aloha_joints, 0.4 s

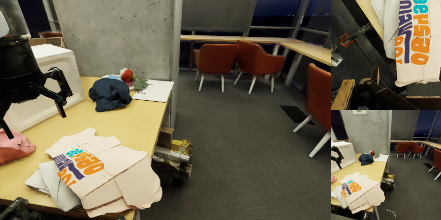R joints 42 -17 -34 -149 -14 134 138, 415 59 239, 0 0 -100, 87 -49 0, 87. Camera 199 -248 447, 83 17 -52, 21 -98 1
[0.732, -0.304, -0.596, -2.601, -0.247, 2.331, 2.413, 0.99]

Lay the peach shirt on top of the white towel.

done
